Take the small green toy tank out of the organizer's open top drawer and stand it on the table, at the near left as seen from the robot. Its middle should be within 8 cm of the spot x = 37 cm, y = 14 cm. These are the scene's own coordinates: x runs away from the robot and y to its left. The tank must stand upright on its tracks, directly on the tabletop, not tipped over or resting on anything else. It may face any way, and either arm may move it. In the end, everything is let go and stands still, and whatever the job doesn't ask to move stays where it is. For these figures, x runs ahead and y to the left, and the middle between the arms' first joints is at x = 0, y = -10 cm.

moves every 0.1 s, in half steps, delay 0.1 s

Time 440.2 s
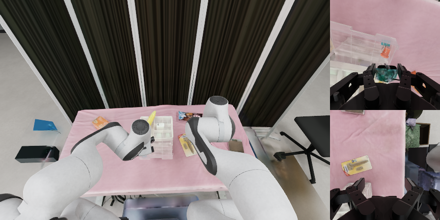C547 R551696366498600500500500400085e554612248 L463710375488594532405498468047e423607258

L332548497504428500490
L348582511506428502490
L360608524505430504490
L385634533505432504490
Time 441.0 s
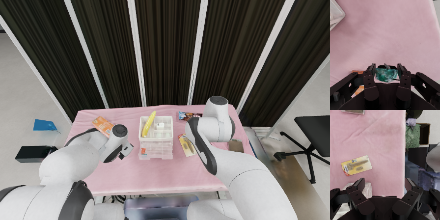C547 R551696366498600500500500400085e554612248 L421733376467593519446498416047e432605273

L509654465500494494490
L523632466501498492490
L531612475502498490490
L529588492502498490490
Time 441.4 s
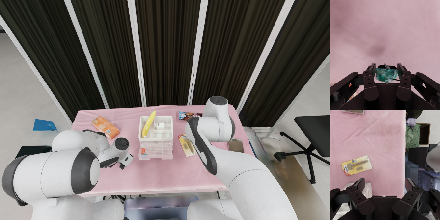C547 R551696366498600500500500400085e554612248 L418754370464592517450497414047e429605293

L527570502502500488490
L526554505502500488490
L524544505502500490490
L523534502502500490490
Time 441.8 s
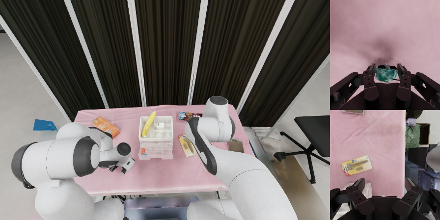C547 R551696366498600500500500400085e554612248 L419762369465592517450497413047e425608304

L519528501502500490490
L517522500501500492490
L518518498501502492490
L516516497501502492490
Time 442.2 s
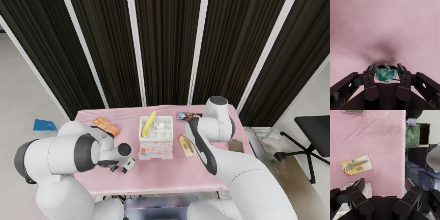C547 R551696366498600500500500400085e554612248 L419764370465592517450498413047e424609307

L517516496501502492490
L517516496501500492490
L517516496499500491490
L514512497498500493490
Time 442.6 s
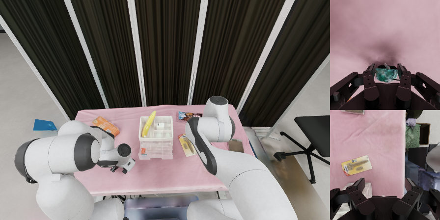C547 R551696366498600500500500400085e554612248 L420765369467593518450499413047e424609308

L509506499
L504502501
hold
hold
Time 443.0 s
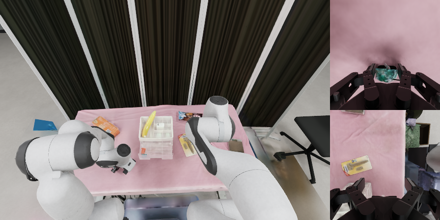C547 R551696366498600500500500400085e554612248 L421766369469594517450500413047e423610309

hold
hold
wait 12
L498498499502500501518
L499498497500500500518
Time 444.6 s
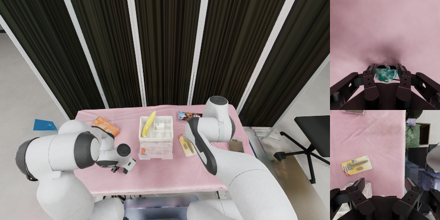C547 R551696366498600500500500400085e554612248 L421766369469593518450500413047e423610309

L499498497500500500518
L499500497500500500512
hold
L500502496
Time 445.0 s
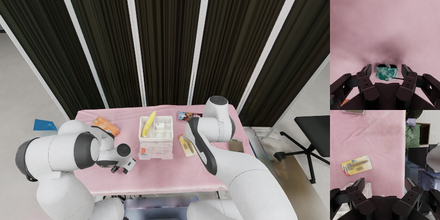C547 R551696366498600500500500400085e554612248 L421766370469593518450500413065e423610309

hold
hold
hold
hold
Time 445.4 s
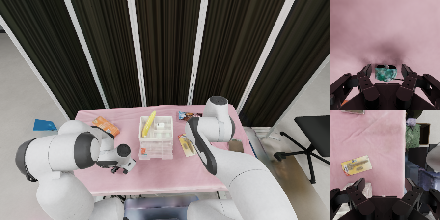C547 R551696366498600500500500400085e554612248 L421766369469593518450500413065e423610309

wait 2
L504486500500500500520
L508474497500500500520
L514444492500500500517
L521418489500500500509
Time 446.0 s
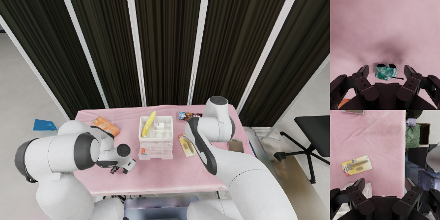C547 R551696366498600500500500400085e554612248 L421765369469593518451500413080e424609306

L521392489
L520374486
L515380484503506503500
L508394479500506504500
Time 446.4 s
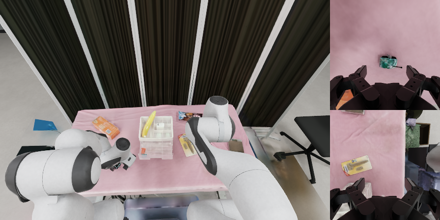C547 R551696366498600500500500400085e554612248 L424752370470594517452501412085e430605291

L504432478499504504500
L502464477
L503490480
L503502482494502500500
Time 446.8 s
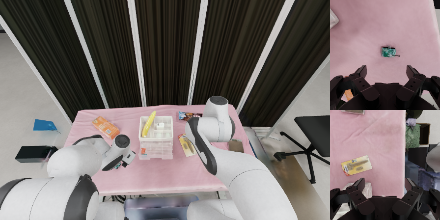C547 R551696366498600500500500400085e554612248 L424740369468593521451503413085e434604274

L505506487492502499500
L504504489492502499500
L505502493494500500500
L503502497
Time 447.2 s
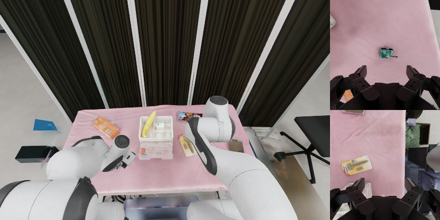C547 R551696366498600500500500400085e554612248 L425741367469593519450501413085e433604272

hold
hold
hold
hold
